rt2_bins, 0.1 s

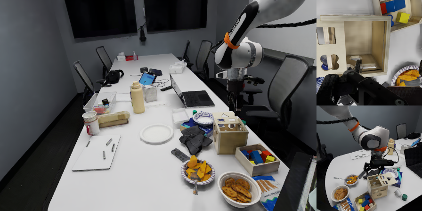R 400 -226 226, -13 16 -98, -61 76 21, 88. Camera 110 551 656, 66 -62 -43, -71 -70 -8

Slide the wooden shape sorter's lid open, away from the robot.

1 128 128 128 128 128 128 0
